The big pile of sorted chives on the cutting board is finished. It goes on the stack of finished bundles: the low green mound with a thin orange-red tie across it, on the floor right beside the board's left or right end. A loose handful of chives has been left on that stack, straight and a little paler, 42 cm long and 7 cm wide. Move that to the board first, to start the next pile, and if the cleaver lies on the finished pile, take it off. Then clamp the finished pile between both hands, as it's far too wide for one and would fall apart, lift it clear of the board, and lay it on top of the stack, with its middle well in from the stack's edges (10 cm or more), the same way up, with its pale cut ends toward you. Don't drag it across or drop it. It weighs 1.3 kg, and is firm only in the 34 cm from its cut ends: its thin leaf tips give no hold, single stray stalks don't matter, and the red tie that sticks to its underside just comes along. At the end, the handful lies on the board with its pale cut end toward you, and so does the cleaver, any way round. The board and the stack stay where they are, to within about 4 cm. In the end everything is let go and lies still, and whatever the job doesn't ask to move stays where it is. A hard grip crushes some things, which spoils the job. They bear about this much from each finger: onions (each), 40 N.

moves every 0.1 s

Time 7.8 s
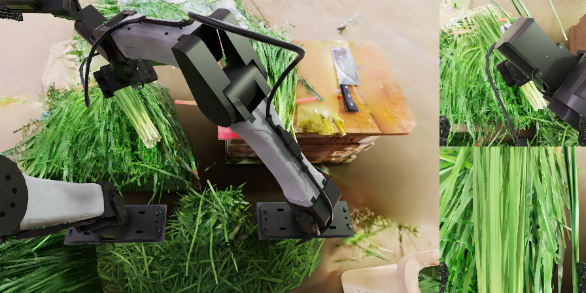C563 R438630365474592530584507554094 L433559341499588547600500502094

R497502500
hold
hold
hold
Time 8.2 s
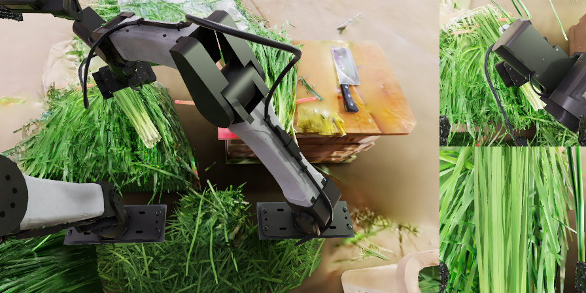C563 R437631364474591531585506553094 L433559341499588547600500502094

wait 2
R494511503
R488523506500499500500
R485534508
R487537506499498499500
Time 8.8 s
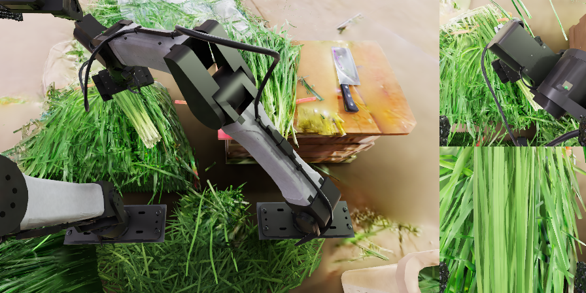C563 R434638367474591531585506553094 L433559341499588547600500502094

R490526503
R491515503
R490509503
R490509504
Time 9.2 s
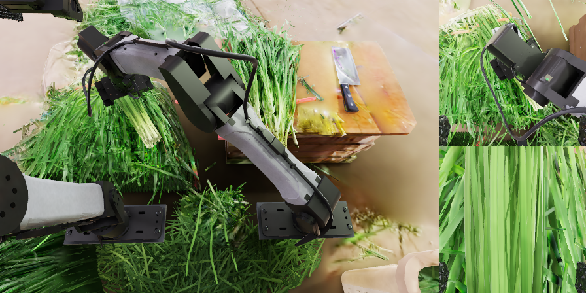C563 R432644368474592531585506553094 L433559341499588547600500502094

R492513502
R495515500
R498511499
R498508499
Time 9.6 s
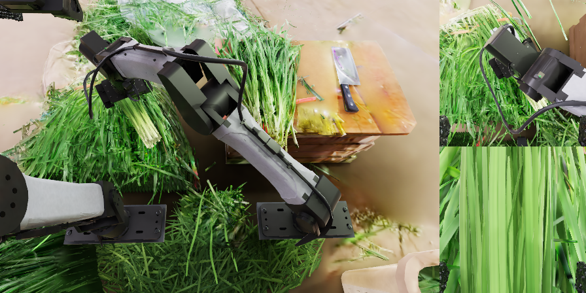C563 R430648370474591531585506553094 L433559341499588547600500502094

R497505500
R495506501
R496509501
R498510500
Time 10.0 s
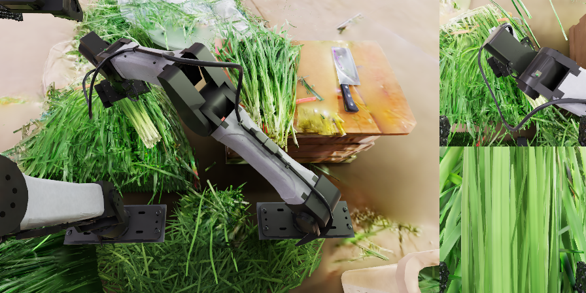C563 R428649371473591532584507553094 L433559341499588547600500502094

R501508498499498499495
R501504498499498499495
R501502498499498499490
R501502498499498499490
